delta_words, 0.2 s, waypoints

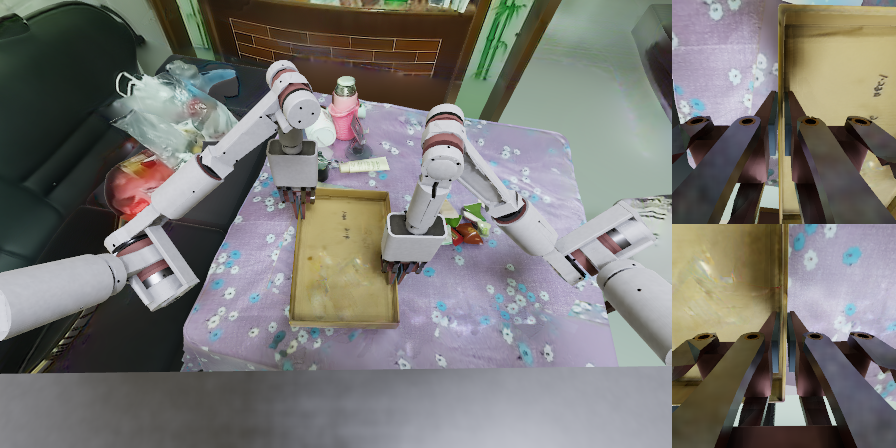R 125 585 257, 0 100 0, 100 0 -2, 6. L -71 581 410, -1 100 -1, 100 1 -2, 5. Base. Head 0 57. Camera 716, 1 84 55, 100 -1 0

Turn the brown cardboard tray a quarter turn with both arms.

R right 13 up 12 away 11 ccw 8 close 6 L left 7 up 12 near 18 ccw 8 close 5 B500500500
